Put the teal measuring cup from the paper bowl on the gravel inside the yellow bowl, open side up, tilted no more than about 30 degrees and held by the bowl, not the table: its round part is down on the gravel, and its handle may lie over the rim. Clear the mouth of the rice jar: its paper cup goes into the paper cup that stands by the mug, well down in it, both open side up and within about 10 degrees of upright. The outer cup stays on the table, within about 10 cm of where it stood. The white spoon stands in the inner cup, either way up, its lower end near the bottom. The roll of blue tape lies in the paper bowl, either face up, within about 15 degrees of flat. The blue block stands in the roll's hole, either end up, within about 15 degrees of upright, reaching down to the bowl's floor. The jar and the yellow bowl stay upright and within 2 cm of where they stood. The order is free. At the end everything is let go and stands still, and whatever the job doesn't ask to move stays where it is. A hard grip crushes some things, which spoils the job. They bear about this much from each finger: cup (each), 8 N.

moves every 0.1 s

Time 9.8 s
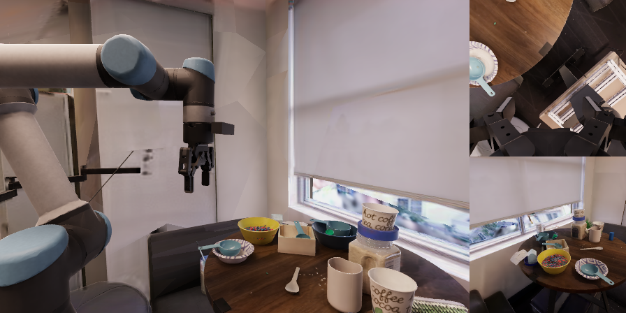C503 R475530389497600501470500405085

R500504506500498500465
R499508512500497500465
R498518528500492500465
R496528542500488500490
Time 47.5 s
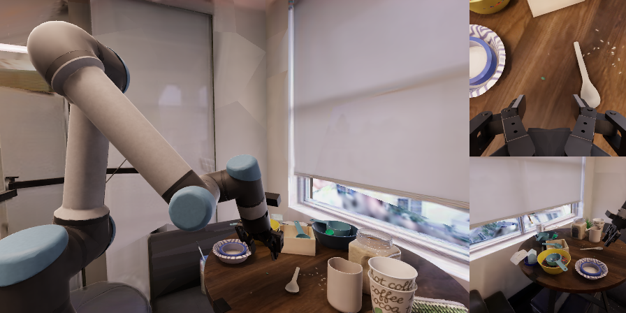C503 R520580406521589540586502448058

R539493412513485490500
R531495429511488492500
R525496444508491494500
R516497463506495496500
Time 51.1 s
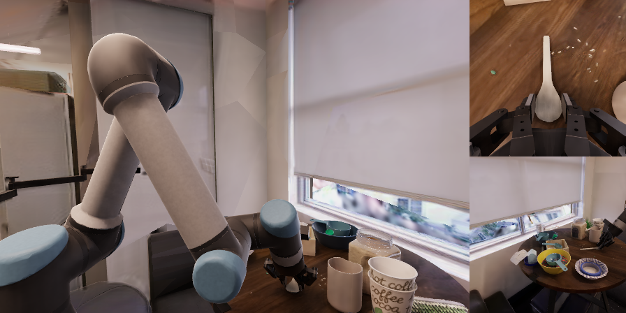C503 R538598400523582553592500460033

R498501501500500501467
R498501501500500501467
R498501500
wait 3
R499497500
R499493500
R499480500
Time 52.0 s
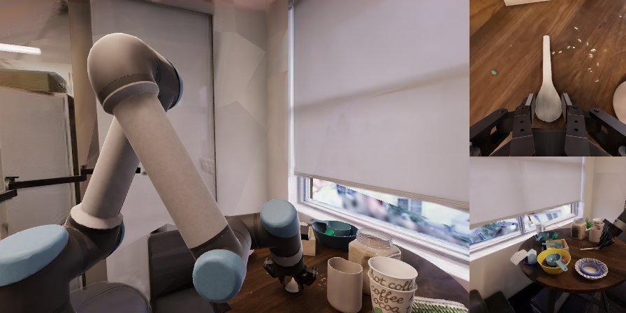C503 R538598401523582553592500460033

R499468500
R501451499498500500490
R503437498497500501490
R505425496494500502490
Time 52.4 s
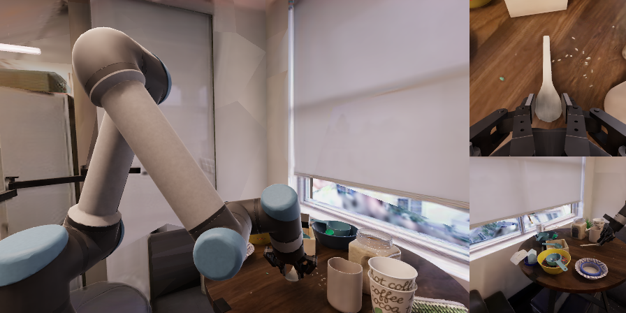C503 R538588400522583552592501460033

R507416494492500503490
R510411490489500504490
R514408486486500505490
R521411479481500507490
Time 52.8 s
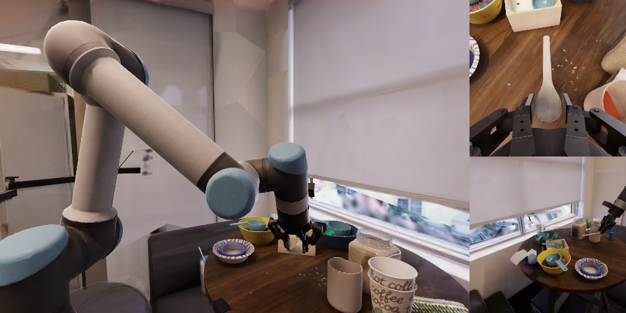C503 R540571399519587546592501460033

R527414473477500509490
R535420466473500511490
R541425460470499512490
R547431456467499514490
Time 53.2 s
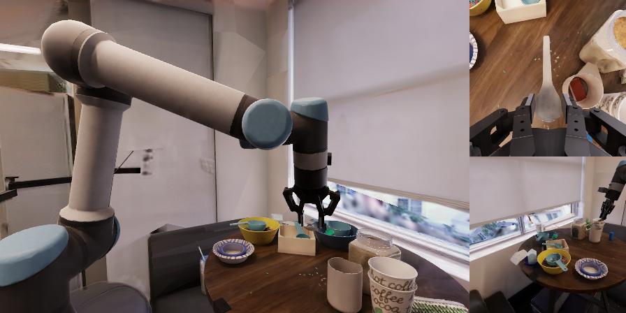C503 R547552392512595528592501460033

R552437453464499515490
R558445452462500516490
R563451451459500517490
R562460454461500517490
